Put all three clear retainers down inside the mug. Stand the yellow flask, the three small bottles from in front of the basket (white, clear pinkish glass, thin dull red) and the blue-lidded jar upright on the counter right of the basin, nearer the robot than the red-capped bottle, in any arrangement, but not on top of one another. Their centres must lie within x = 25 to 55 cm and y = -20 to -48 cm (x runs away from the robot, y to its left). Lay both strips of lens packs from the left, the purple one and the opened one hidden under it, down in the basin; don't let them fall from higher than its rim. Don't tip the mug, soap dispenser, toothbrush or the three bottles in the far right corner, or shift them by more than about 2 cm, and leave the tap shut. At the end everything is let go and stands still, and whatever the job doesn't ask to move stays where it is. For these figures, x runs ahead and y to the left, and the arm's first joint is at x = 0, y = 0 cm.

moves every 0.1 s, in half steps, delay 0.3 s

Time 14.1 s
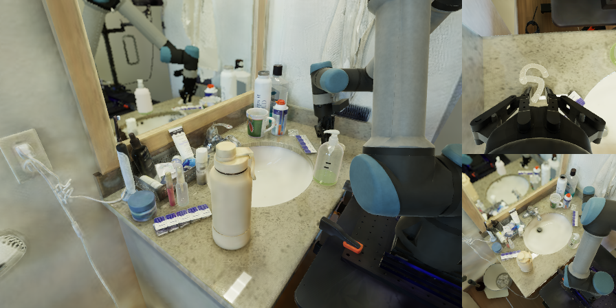C531 R596625471519596482433500426027

R500500500500500500493
R500500500500500500492
R500500500500500500492
R498472499
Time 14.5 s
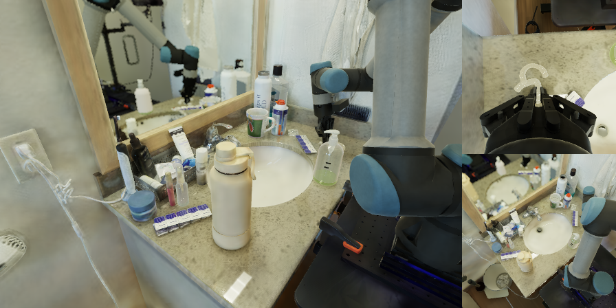C531 R596625471519597482433500426008

R496446500
R474428503502508505492
R455428506504514511492
R412436510509530519492
R384440512511540525492
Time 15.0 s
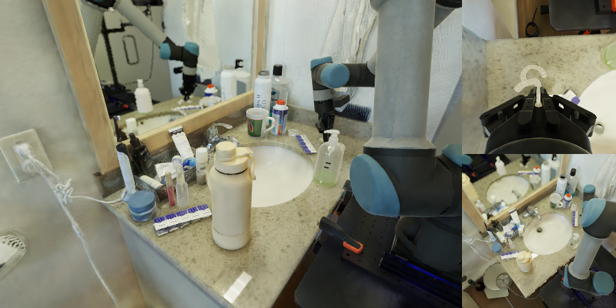C531 R595620471519596482432500426008

R361442519513550530492
R361434524512552532492
R362428531513554535492
R365424534514554535492
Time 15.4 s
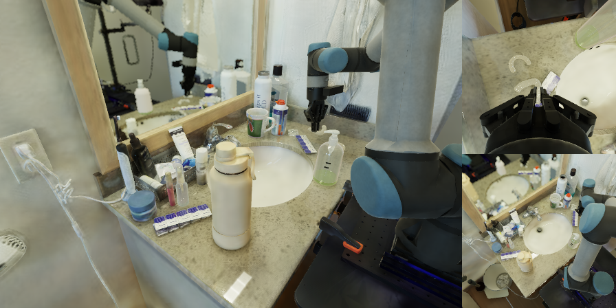C531 R579609472504599484420494441008

R369422540514556535492
R371422546515560538492
R377428562514558535492
R380434574513552533492
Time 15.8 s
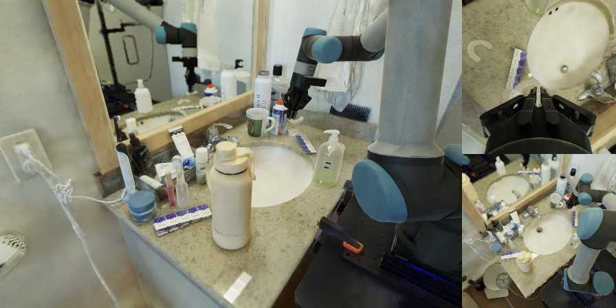C531 R552596478476597497407476473008

R398456576511546529492
R415474573511546529492
R448506551507530519492
R468526531503512508492
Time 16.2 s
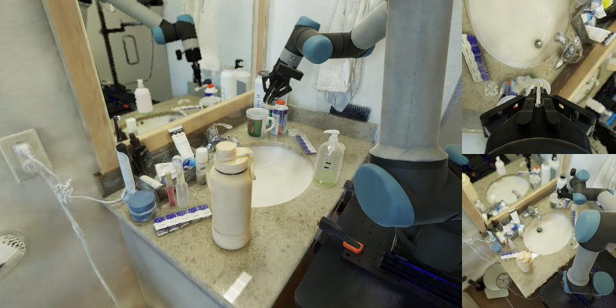C531 R532585489460591514408460500008

R489526510
R493510506
hold
hold
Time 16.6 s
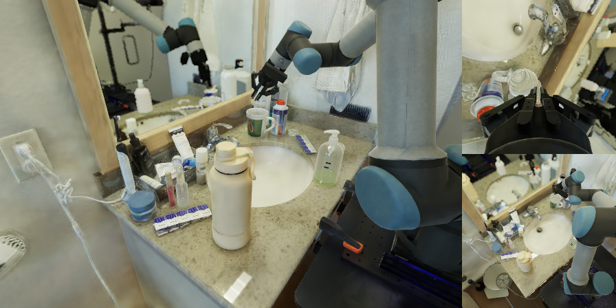C531 R523587497454586524414450513008

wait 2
R499514502
R502530501
R502546501
R501548498
R500550500
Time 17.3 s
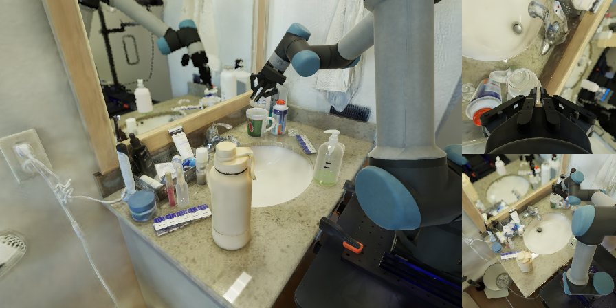C531 R523588497454585524414450513008

R501550498
R501550498
R502546496
R502530496
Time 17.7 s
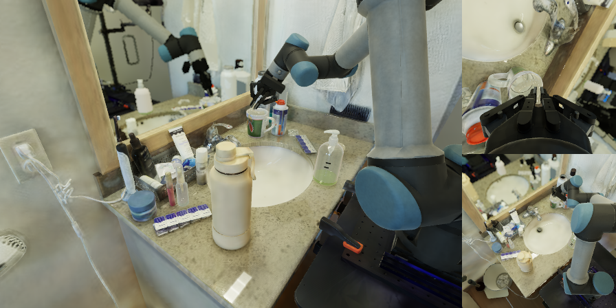C531 R523596498454585524414450512008

R502514496
R502504496500500500514
R501504498500500500509
R501504498500500500509
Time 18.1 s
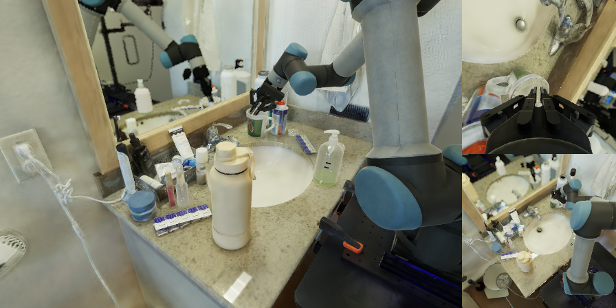C531 R523603498454585524414450512008

hold
hold
hold
hold
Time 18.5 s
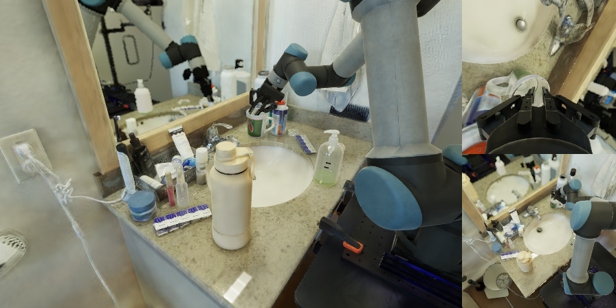C531 R523603498454585524414450512018

R500470500
R500440500
R505406494496508505500
R510394489494514508500
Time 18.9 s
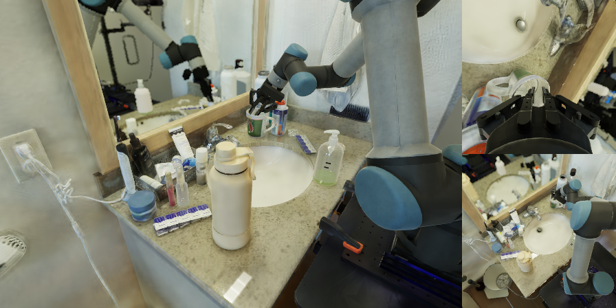C531 R523603497454585524414450512017

R523380475484536521510
R532378464477552531510
R554414455470562537516
R569456455472560536507
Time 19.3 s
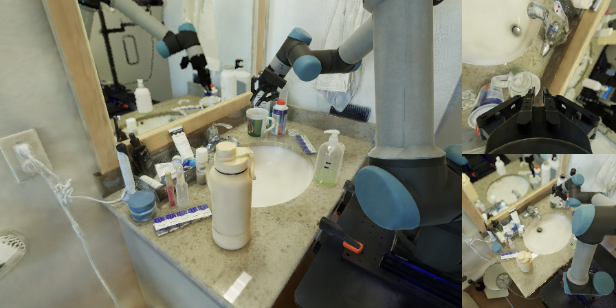C531 R524588496452585524417448520018

R585514460471560535516
R589542466472564538510
R594578473470562537519
R598592475472558536510
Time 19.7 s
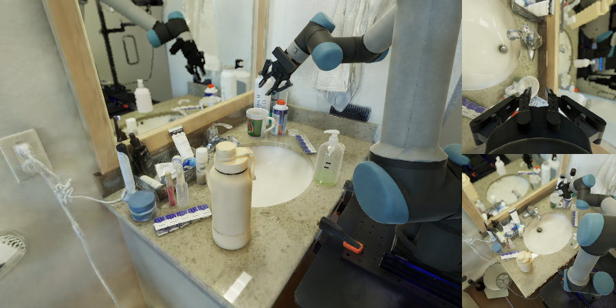C531 R534576488444578529443439555034

R600606485473556534518
R596608492473558534509
R580598508471556533515
R567584518471554533507
